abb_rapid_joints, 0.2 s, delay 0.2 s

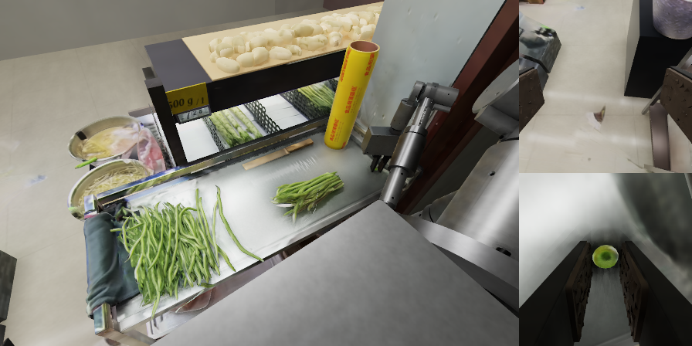R joints 111 -104 -13 -101 -12 114 -26, 358 -696 18, -1 0 -100, -59 -81 0, 17. L joints 119 124 -87 -109 10 26 -3, 438 456 -15, 79 3 -61, 2 -100 -2, 78. Torso joints 397. Base. Head -32 49. Camera 74 -32 661, 56 -35 -75, -53 -85 0
T_ROB_R: MoveAbsJ [110.7,-104.2,-13.2,-100.8,-12.5,113.6,-25.6], vmax, fine, tool0;
T_ROB_R: g_MoveTo 17.5;
T_ROB_L: MoveAbsJ [118.6,124.1,-86.7,-109.4,10.4,26.1,-2.6], vmax, fine, tool0;
T_ROB_L: g_MoveTo 77.7;
Set_torso [396.7];
Set_base [0.0,0.0,0.0];
Set_head [-31.6,48.7];

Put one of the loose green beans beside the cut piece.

T_ROB_R: MoveAbsJ [110.8,-103.5,-13.4,-101.5,-12.5,115.3,-25.6], vmax, fine, tool0;
T_ROB_R: g_MoveTo 28.8;
Set_head [-31.4,48.6];
